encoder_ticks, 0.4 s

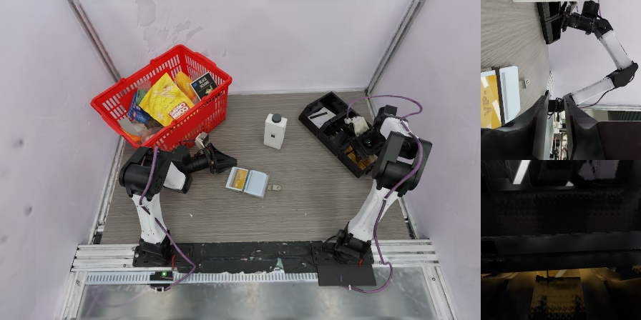R joints -23 117 83 -44 -11 -55, 377 -461 23, 26 9 -96, 53 -84 7, 49. L joints -14 114 32 75 55 -83, 316 63 106, 36 -93 -6, 0 -7 100, 19. Camera -171 10 952, 50 2 -86, -1 -100 -3
1787,3377,2992,1546,1928,1426,49,1891,3344,2418,2900,2669,1107,19

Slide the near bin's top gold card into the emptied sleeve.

1746,3351,3193,1254,1893,1340,66,1891,3344,2418,2900,2669,1107,20
